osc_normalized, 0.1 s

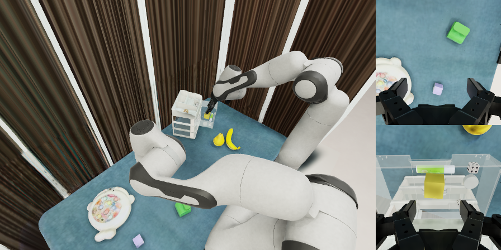R 543 -257 217, 31 17 -94, -50 87 0, 62. L 327 331 311, -1 1 -100, -98 -17 1, 85. Camera -43 517 1056, 49 -49 -72, -71 -71 0

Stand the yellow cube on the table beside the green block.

[0.002, 0.000, 0.000, 0.000, 0.000, 0.000, -0.46, 0.000, 0.000, 0.000, 0.000, 0.000, 0.000, -1.00]
